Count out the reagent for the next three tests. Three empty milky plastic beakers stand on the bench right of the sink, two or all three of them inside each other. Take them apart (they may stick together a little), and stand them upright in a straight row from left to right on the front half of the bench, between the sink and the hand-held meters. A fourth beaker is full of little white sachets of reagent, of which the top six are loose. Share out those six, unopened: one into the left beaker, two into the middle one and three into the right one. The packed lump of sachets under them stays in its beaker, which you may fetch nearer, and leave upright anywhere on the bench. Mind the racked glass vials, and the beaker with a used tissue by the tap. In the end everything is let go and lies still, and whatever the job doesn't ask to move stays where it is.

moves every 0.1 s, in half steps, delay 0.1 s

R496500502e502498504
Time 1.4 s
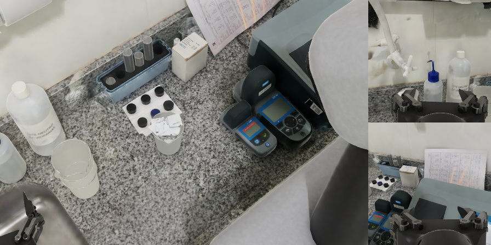C561 R593704420431559543552499585090e673671302 L416704324465529589593500537090e499711194

R482500511504496498500e507492519
R462500520507490495500e513484543
R438500526508486494500e517476568
R414500531510482495500e519470588
R390502529512478495500e516464607
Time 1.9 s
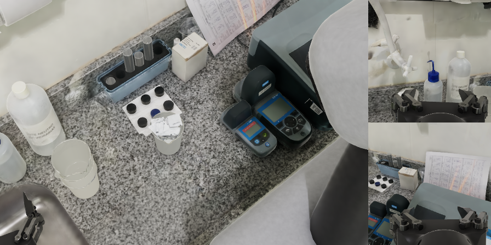C561 R585703426430558542547492588090e675667312 L416704324465529589593500537090e499711194

R368506523512474495500e509462624
R348510510511472496500e497460641
R330514498511470499500e485460651
R314520476511468502500e467464660
R304526454507468504500e450470664
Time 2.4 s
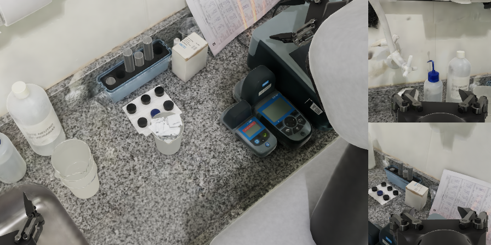C561 R550704432424554536529480593090e675659343 L416704324465529589593500537090e499711194

R299532429502468507500e431478665
R301536406499468510500e413486660
R309540384496470510500e397496652
R319542364494472510500e382506639
R334542347489474512500e371516624
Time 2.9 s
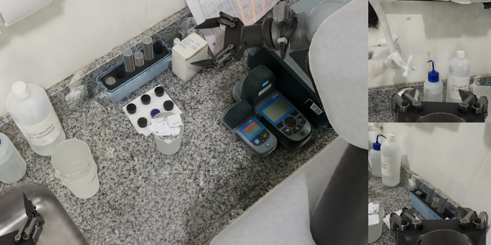C561 R503710416413546519510478597090e656655380 L416704324465529589593500537090e499711194

R354540338486476509500e365522606
R375536336485480508500e364530589
R394534336485482508500e367534570
R414532340483484507500e375536553
R433528354483486504500e386534539
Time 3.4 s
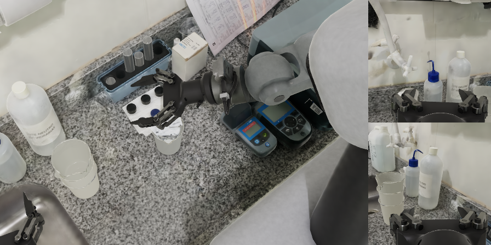C561 R471718381407538502498489599090e625661403 L416704324465529589593500537090e499711194

R451524370485488502500e401532525
R464518395487490502500e420528515
R477514419492494501500e440522508
R487508451494496500500e462514504
R495504472e483506501
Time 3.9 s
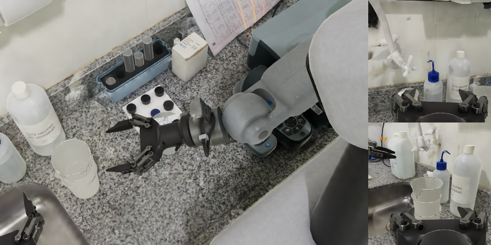C561 R461722357407535493492499600090e606667409 L416704324465529589593500537090e499711194

R499504492
hold
hold
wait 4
L513502519487502494460
L524506539474504488460
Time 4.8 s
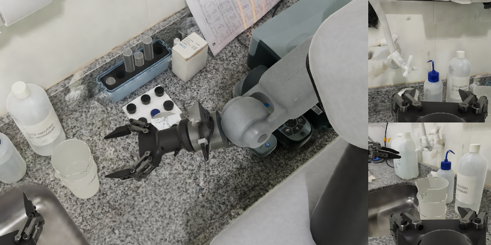C561 R461723355407535491491500600090e604668409 L416705325465531588593499537084e495708193

L535496554472508489460e313328443
L537512548466510487476e318316477
L534510546466508487488
L530506545468506488500
L527506545469506489500
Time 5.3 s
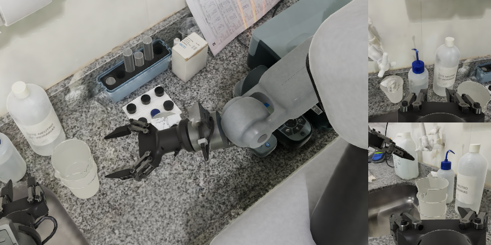C561 R461723355407535491491500600090e604668409 L425706336475557578594495533037e456674191

L523506547469506489500
L519504543472506489500
L514502536477506490500
L505500525480502493500
L500500516489500498500
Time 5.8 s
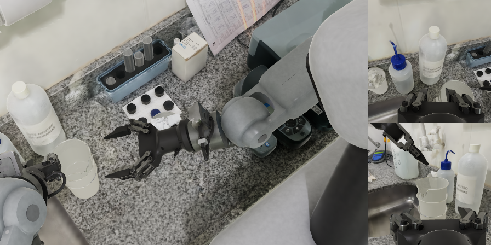C561 R461723355407535491491500600090e604668409 L432708346487577563595492530037e433645211

L499500513493500499500
L507502514491502495500e494436537
L505500515491502495500e497426540
L498500511491500498500
L501500511491500498500
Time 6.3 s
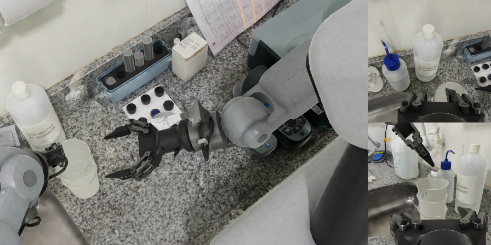C561 R461723355407535491491500600090e604668409 L434708350490582556595491529037e431630222

L505500512493500496500
L504500514493500496500e508438539
L501502508e509448526
L492500501
hold
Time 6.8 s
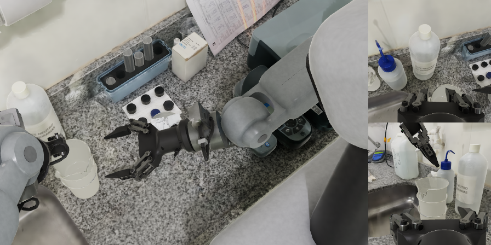C561 R461723355407535491491500600090e604668409 L435708352493585551595491529037e431619230

hold
hold
R489504498 L498508499
R478508494 L498516496
R473510495 L500522494e506478508
R471508493 L502524494e511468512
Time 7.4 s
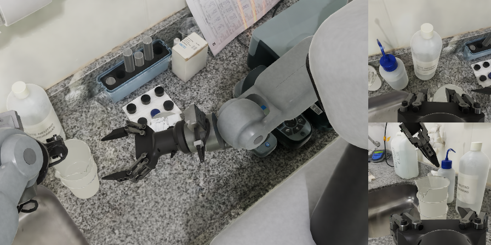C561 R458724354407535491491500600090e601669409 L435710352492585552595490530037e431619230

R471510493 L498522493
R471508493 L500522494
R476508495 L502520494e508478512
R481504497 L504516495e511468515
R483504498 L501514496
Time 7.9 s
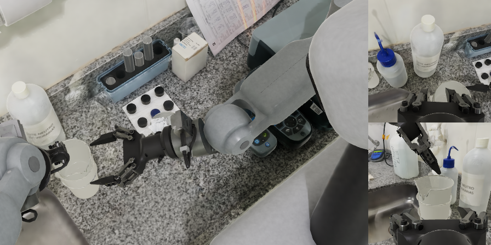C561 R452727353407535491491500600090e593671409 L434715351493585552595490530037e433614232

R482502500 L503514497
R480502499 L503516497e507478517
R482502500 L503516497e510472519
R484502500 L500512497
R486502501 L501512498
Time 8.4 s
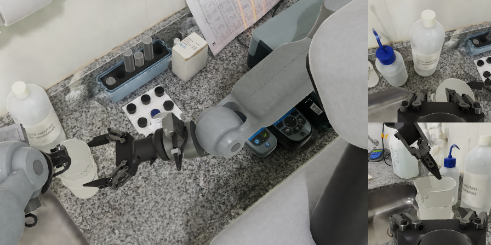C561 R448728352407535491491500600090e589673409 L434718351492585552595491530037e434609236

R487500499 L503512497
R487500499 L503510497e507482514
R489500498 L503510497e510478516
R489500501 L503508497
R490500502 L503508497
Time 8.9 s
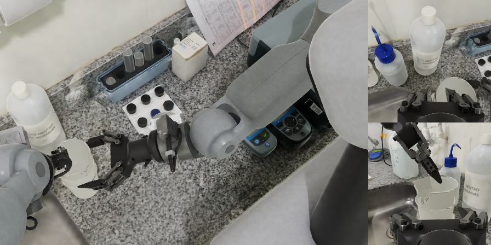C561 R445729352407535491491500600090e586674409 L434720351492585552595491530037e435606238

R490500502 L504508498
R490500499 L504510498
R490500499 L503510497e504488514
R490500499 L501510498e505486515
R490500499 L501510498
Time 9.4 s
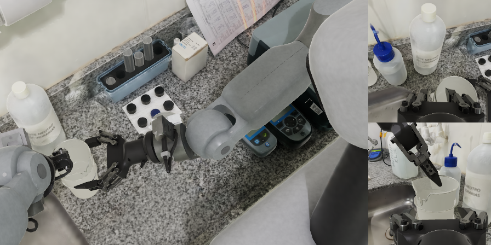C561 R443730352407535491491500600090e584674408 L434721351492585552595491529037e435605240

R490500499 L501508498
R490500499 L503508497
R493498499 L501506498
R497496500 L501506498
R499496502 L501504498
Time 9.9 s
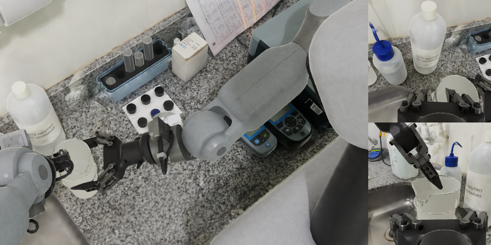C561 R442731351407535491491500600090e583675408 L435722351492585552595491530037e435605241

hold
hold
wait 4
R500500500500500500470 L500500500500500500463
R500500500500500500470 L500500500500500500463
R500500500500500500479 L500500500500500500476
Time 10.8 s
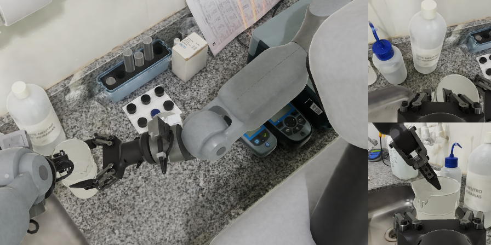C561 R441730351407535491491500600077e583675408 L435723351493585551595491529015e435605241

R499500502500500500488 L500500500500500500495
R499500502500500500488 L498500499500500500495
R499500502500500500488 L498500499500500500495
L500488500
L500476500
L499468502
R502508504 L500464503
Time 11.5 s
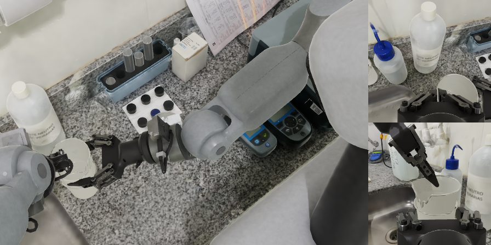C561 R441729351406534490490500600073e583675408 L435721350493586551595491529006e436604240

R505512504 L500462506
R503504500 L500466503e521472497
L502470504e524468500
L499478502
L500480500
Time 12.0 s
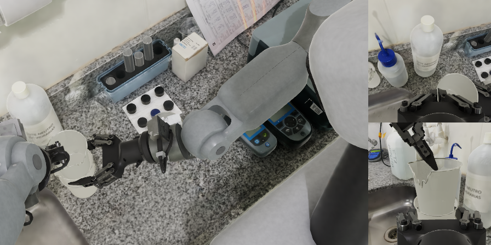C561 R441730352407535491491500600073e583675408 L435713351492586551595491529005e440599239

L500478500
L500478503e523472504
L500480503e525468508
L497482500
L499484502
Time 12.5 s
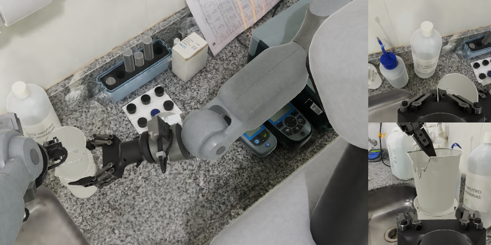C561 R441730352407535491491500600073e583675408 L435709351493586551595491529005e444594239

L500484503
L500484503e522474508
L500486503e525470511
L497488500
L499488502
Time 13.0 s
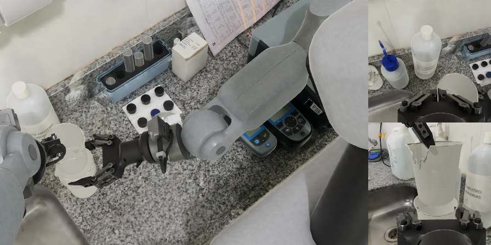C561 R441730352407535491491500600073e583675408 L435706351493586551595491529005e448590240

L500486503
L500486503e522478508
L500486503e525474511
L497488500
L499488502
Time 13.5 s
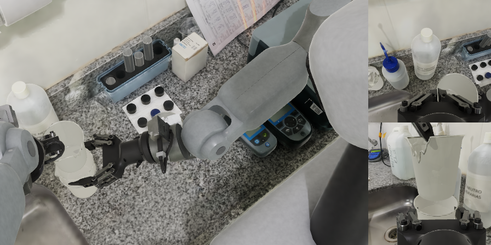C561 R441730352407535491491500600073e583675408 L435704351493586551595491529005e451587241

L500488503
L500488503e520482507
L500490503e524478513
L497494500
hold
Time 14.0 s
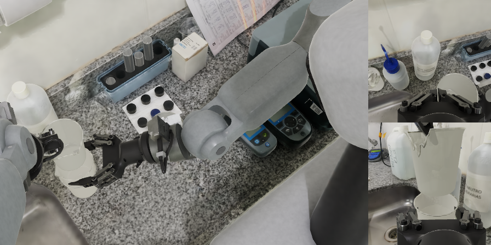C561 R441730352407535491491500600073e583675408 L435702351493586551595491529005e454584242

L500496503
L500496503
L500496503
hold
hold
hold
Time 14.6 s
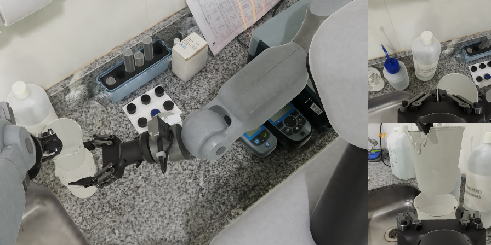C561 R441730352407535491491500600073e583675408 L435701351493586551595491529005e455584241

hold
L518496476500504500496
L535494451500508500496
L547498440500510500496
L547498440500510500496
L548498439498510499496e546492444
L546496442498510499496e552488452
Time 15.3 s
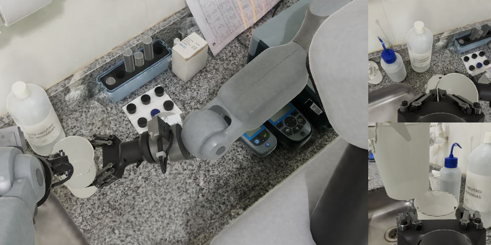C561 R441730352407535491491500600073e583675408 L443699339496585552597491523005e460585228

L541504440499510502496
L545510439500510500496
L548514441500510497496
L540534458498512499496e520498486
L533558471498514499496e492496512
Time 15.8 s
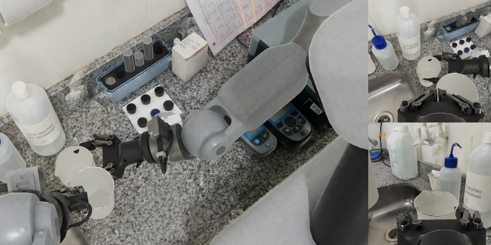C561 R441730352407535491491500600073e583675408 L452701326500585553599491513005e469586216

L531564471496512499496
L526568485497510497496
L517572499500510497496
L516574500498510496496
L513574501497510497496
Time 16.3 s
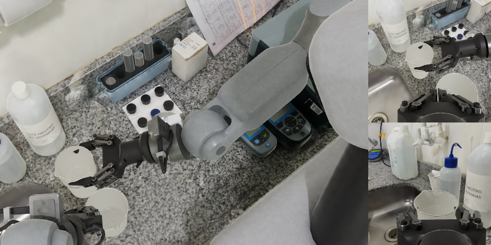C561 R441730352407535491491500600073e583675408 L457717323505585552600492503005e460589221

L509572505498508499496e424554526
L509566505498508499496e432556520
L509540502
L504532501
L503534503501502498496
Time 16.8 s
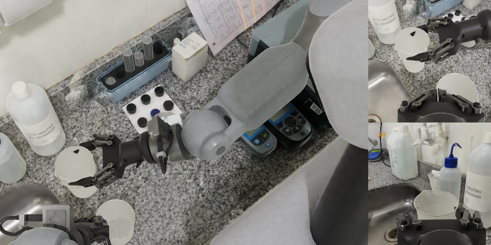C561 R441730352407535491491500600073e583675408 L459731324509586551600491497005e445599227

L504534501
L502528501500502500496
L502522501
L502518501
L502516501
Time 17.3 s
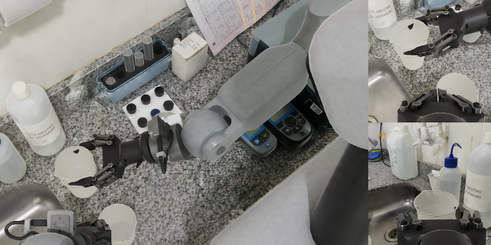C561 R441730352407535491491500600073e583675408 L459738324510585551600491496005e439604230

L503514503
L503514503500502500496
L502514501
L500508500
hold
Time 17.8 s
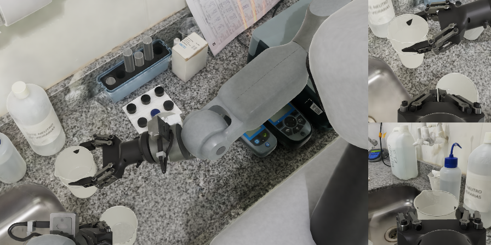C561 R441730352407535491491500600073e583675408 L459741324510585551599491495005e437607232

hold
hold
R500500500500500500517 L503504500500502500530
R500500500500500500517 L501504498500502500530
R500500500500502500514 L500490500500500500523
R502500501 L500476500500500500507
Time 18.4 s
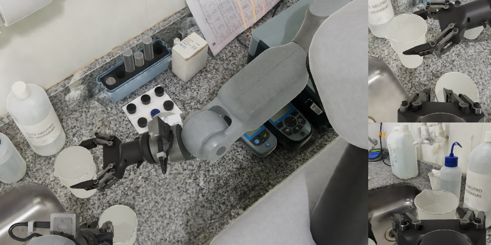C561 R442731352407535491491500600086e583675408 L459741324510585551599491495030e437607232

R504500498 L503470500
R503500500 L503470500
R503502503501502498500 L503470500
R503502505 L504470498
R503502503 L503472497
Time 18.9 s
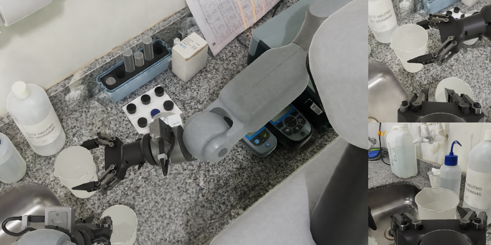C561 R442731351407536492491500600088e583675408 L459734325510585551599491495034e442602229

R505502504 L502474501
R506504502500504500500 L500472506e516490485
R506506502 L501470508e516492485
R506506500500502497500 L501470511
R504506501 L501470508
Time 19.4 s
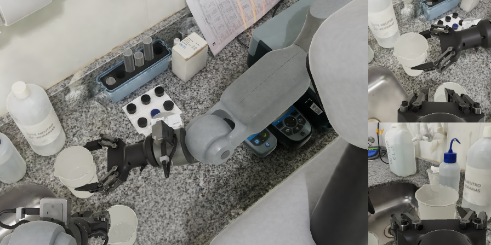C561 R444733351407537493493500600088e583676408 L459727325511586551599491495034e446598225

R503504503 L498470509
R505502504500504500500 L498476509
R503508505501506498500 L495480514499508504500
R503514503500504497500 L493482520499516507500
R501518498500504497500 L490484526498518509500
